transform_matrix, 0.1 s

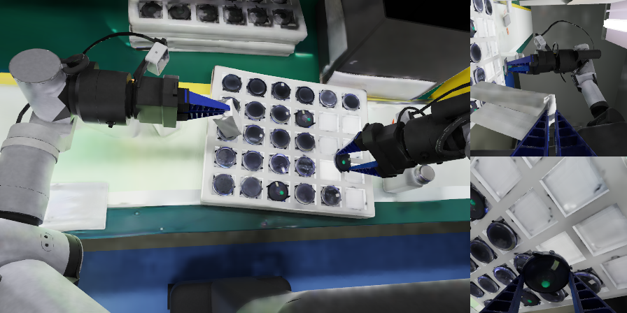R 305 -176 114, 12 30 -95, -66 -69 -30, 48. L 359 129 248, 0 -100 0, 0 0 100, 8. Camera 128 217 739, 28 -20 -94, -5 -98 19
right matrix: 0.742 -0.660 0.116 0.305 -0.659 -0.688 0.304 -0.176 -0.121 -0.303 -0.945 0.114; gripper: 0.048
left matrix: 1.000 0.001 -0.001 0.359 -0.001 0.004 -1.000 0.129 -0.001 1.000 0.004 0.248; gripper: 0.008

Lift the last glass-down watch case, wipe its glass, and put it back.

right matrix: 0.790 -0.595 0.151 0.311 -0.594 -0.679 0.431 -0.153 -0.154 -0.430 -0.890 0.125; gripper: 0.031
left matrix: 1.000 0.001 -0.001 0.359 -0.001 0.003 -1.000 0.128 -0.001 1.000 0.003 0.248; gripper: 0.000
